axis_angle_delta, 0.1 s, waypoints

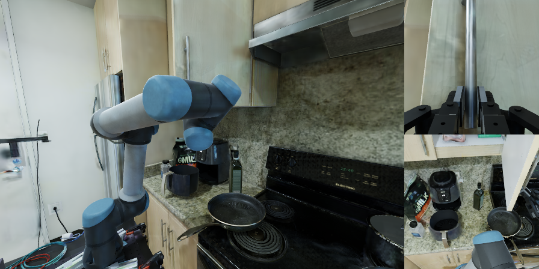R 323 -211 657, 38 73 58, 89 -46 -1, 12. Camera -30 -754 568, 60 78 -15, 79 -61 -1

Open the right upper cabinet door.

position: -0.5 -0.4 -0.2; rotation: -0.42 -0.44 0.79 1.1; gripper: 0.0
